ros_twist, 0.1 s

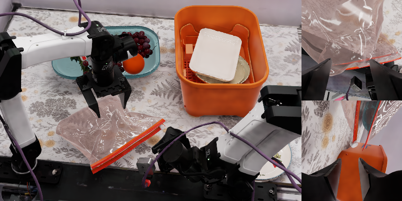R 130 -94 74, 72 58 -37, 24 29 92, 34. L 154 80 145, 9 4 -100, 54 -84 2, 70. Camera -694 -139 1145, 66 8 -74, 12 -99 0

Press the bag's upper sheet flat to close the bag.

right_twist: {linear: {x: 0.000, y: 0.000, z: 0.000}, angular: {x: 0.00, y: 0.00, z: 0.00}}
right_gripper: {position: 0.032}
left_twist: {linear: {x: 0.002, y: -0.003, z: -0.017}, angular: {x: -0.02, y: 0.02, z: 0.05}}
left_gripper: {position: 0.070}
